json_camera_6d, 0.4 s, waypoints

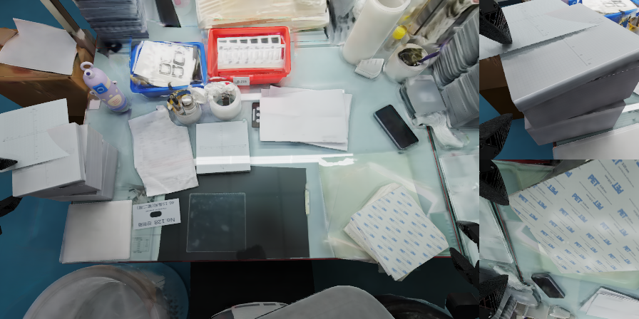R 570 197 693, 4 -46 89, -20 -87 -45, 92. L -593 45 707, 17 -38 91, -17 90 41, 92. Camera 849, -2 -29 -96
{"right": {"position": [0.570, 0.197, 0.693], "rotation": [-0.979, 0.158, 0.126, -0.198, -0.872, -0.447], "gripper": 0.092}, "left": {"position": [-0.593, 0.045, 0.707], "rotation": [0.970, 0.226, -0.084, -0.173, 0.896, 0.410], "gripper": 0.092}}

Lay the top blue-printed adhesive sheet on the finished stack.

{"right": {"position": [0.493, 0.280, 0.685], "rotation": [-0.918, 0.383, -0.103, -0.313, -0.859, -0.406], "gripper": 0.092}, "left": {"position": [-0.593, 0.045, 0.707], "rotation": [0.970, 0.226, -0.084, -0.173, 0.895, 0.410], "gripper": 0.092}}
